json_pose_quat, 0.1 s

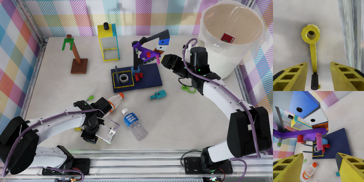R 409 -144 208, 69 57 -45, 9 -69 -72, 58. L 134 188 32, -3 3 -100, -94 33 4, 39. Camera -166 -6 948, 50 1 -87, -1 -100 -1
{"right": {"position": [0.409, -0.144, 0.208], "rotation": [0.380, -0.846, 0.105, -0.359], "gripper": 0.058}, "left": {"position": [0.134, 0.188, 0.032], "rotation": [0.005, 0.577, -0.816, -0.019], "gripper": 0.039}}

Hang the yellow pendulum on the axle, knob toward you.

{"right": {"rotation": [0.380, -0.846, 0.105, -0.358], "gripper": 0.059}, "left": {"position": [0.142, 0.183, 0.022], "rotation": [-0.001, 0.584, -0.812, -0.004], "gripper": 0.040}}
